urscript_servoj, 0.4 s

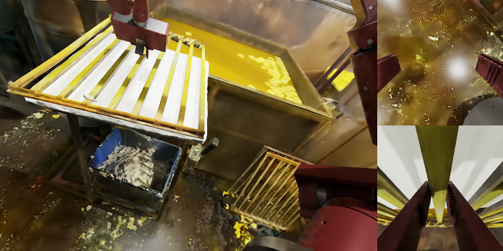R joints 62 98 -69 -63 -47 -59 84, 775 -376 813, 38 -36 -85, 68 73 0, 17. L joints 75 89 -78 -84 9 46 -16, 468 402 218, 50 0 -87, -1 -100 0, 92. Base. Head -41 51. Camera 209 -34 1140, 43 -57 -70, -60 -76 25
servoj([1.0756, 1.7060, -1.2012, -1.1048, -0.8253, -1.0232, 1.4654]) # right
rq_move(209) # right
servoj([1.3096, 1.5505, -1.3552, -1.4590, 0.1582, 0.8112, -0.2800]) # left
rq_move(0) # left
set_base([0.000, 0.000, 0.0000])
set_head([-0.7104, 0.8914])

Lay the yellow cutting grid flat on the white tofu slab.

servoj([1.0445, 1.7164, -1.2236, -1.1167, -0.8533, -0.9873, 1.4973]) # right
rq_move(255) # right
set_base([0.000, 0.000, -0.0006])
